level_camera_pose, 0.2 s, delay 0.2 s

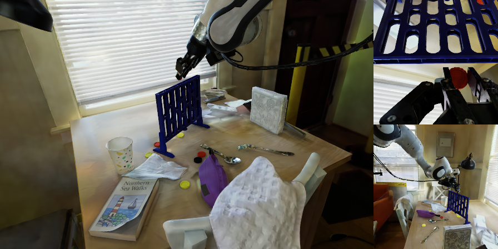R -32 231 825, -48 81 35, -60 0 -80, 29. Camera 510, -3 47 88, 100 6 0
R492558456452581535440500420029

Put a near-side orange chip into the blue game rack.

R491560456452581535441500420000
